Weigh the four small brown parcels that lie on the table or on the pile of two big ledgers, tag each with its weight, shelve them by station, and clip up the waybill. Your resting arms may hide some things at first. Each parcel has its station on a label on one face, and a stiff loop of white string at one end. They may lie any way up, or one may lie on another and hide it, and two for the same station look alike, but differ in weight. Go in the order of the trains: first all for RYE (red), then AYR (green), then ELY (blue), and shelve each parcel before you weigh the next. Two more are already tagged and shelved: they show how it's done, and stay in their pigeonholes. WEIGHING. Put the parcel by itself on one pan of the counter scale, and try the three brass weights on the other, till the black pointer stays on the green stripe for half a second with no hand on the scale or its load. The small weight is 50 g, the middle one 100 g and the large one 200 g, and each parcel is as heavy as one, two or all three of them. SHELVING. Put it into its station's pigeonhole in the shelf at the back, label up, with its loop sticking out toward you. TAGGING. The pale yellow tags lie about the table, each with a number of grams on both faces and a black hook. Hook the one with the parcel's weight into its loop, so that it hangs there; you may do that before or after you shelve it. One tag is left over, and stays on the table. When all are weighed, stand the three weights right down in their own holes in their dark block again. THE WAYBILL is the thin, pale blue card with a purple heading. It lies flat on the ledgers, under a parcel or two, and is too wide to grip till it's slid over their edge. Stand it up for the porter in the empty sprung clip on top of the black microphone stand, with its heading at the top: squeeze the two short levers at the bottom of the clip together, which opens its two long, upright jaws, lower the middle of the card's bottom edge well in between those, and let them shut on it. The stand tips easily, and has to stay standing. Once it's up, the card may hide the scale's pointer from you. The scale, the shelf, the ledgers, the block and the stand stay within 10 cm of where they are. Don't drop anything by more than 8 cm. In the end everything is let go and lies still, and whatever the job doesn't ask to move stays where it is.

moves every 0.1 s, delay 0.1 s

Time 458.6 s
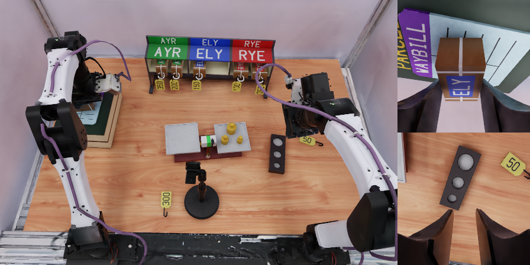C560 R568701367490587548598500520029 L400708401495600506512507401044

L538469488504493498490
L554473481502492497490
L569477469497490496490
L575480457494488496490
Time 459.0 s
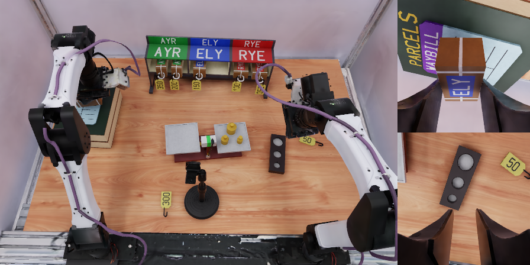C560 R568701367490587548598500520029 L410702401495599511516512402044

L576481452493486496490
L574483449493485497490
L572486449493484498490
L571489450493483499490
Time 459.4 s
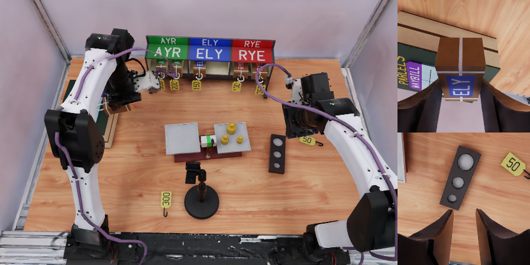C560 R568701367490587548598500520029 L436699392498600507522507403044

L570493451493483500490
L570496452493483500490
L569503457493484501490
L569509463493485502490
